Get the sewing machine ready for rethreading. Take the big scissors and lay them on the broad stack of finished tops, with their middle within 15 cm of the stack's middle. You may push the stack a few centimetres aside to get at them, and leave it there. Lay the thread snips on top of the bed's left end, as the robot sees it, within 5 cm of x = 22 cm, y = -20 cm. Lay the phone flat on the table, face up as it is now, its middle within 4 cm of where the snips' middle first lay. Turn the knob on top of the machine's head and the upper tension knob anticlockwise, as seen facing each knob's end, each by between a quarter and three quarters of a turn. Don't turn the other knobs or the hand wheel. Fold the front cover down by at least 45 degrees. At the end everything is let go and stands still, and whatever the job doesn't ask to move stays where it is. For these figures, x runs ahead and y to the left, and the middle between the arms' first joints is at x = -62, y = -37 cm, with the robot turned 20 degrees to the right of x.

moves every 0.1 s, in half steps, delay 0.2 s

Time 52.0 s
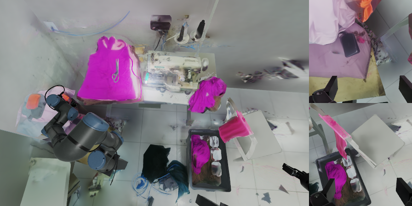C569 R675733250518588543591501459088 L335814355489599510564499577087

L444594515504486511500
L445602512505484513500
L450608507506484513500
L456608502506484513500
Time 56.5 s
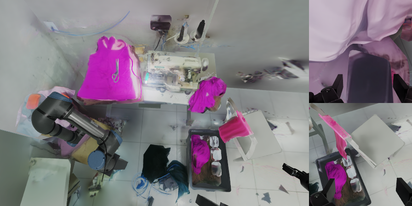C569 R675733250518588543591501459088 L318873353460590515538501593074

L568400495500518502490
L570402495502518502490
L572402495502518502490
L570402493502518500490
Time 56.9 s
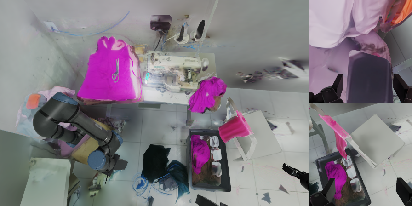C569 R675733250518588543591501459088 L329855352462591519547501588074

L572400495500516500490
L570400495500516500490
L572400495500514502490
L570402493500514502490
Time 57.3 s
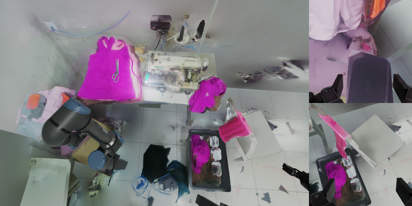C569 R675733250518588543591501459088 L343838350465591523556500583074

L570402493502514502490
L570402493502514500490
L570400495502514500490
L570400495500512500490
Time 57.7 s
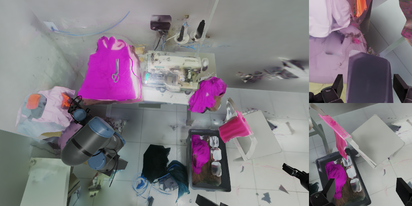C569 R675733250518588543591501459088 L356821349467591526563500578074

L568398495500512502490
L570400493500514502490
L570400495502514502490
L544434498502508502490
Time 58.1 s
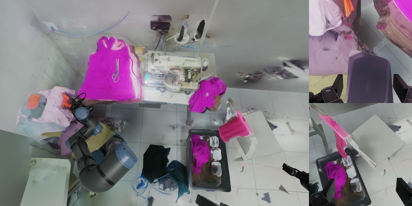C569 R675733250518588543591501459088 L369804348470591528569500572074

L518468501
L498496500
L498496500
hold
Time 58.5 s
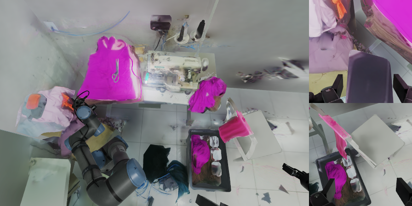C569 R675733250518588543591501459088 L376794347471591530573500569074

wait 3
L503498506500502500490
L512496518500506500490
L527492538500512500490
L546488559500518498490
L565488577500522498490
L586490592500526498490
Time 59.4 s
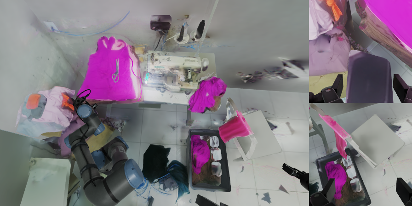C569 R675733250518588543591501459088 L380793352473591532577500564074

L610494601500530500490
L636500609498536500490
L663508610498538500490
L690518605498540500490
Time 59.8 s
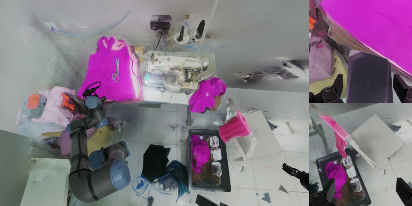C569 R675733250518588543591501459088 L396791367479591536586500552074

L717528592500538500490
L738538574500540500490
L752548551500540500490
L757556525500540500490
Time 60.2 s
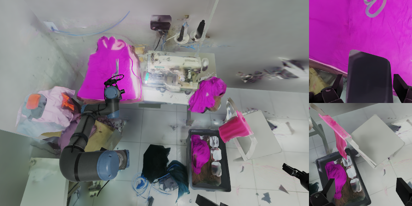C569 R675733250518588543591501459088 L430795386488591539596500529074

L754562499500536500490
L744564477502534500490
L724564458502530500490
L696560447502526502490
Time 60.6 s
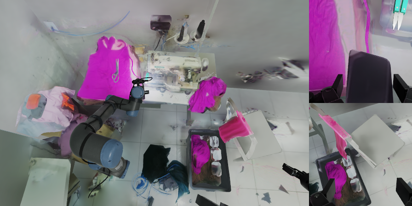C569 R675733250518588543591501459088 L476805390498591541600500506074

L659552446500522502490
L618540454500516500490
L571526468500510500490
L532512486
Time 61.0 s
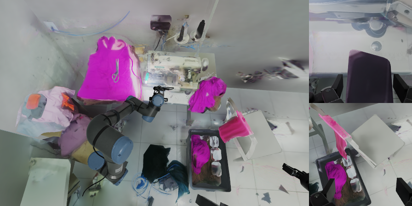C569 R675733250518588543591501459088 L509815381504591542599500490074

L509504496
hold
hold
hold
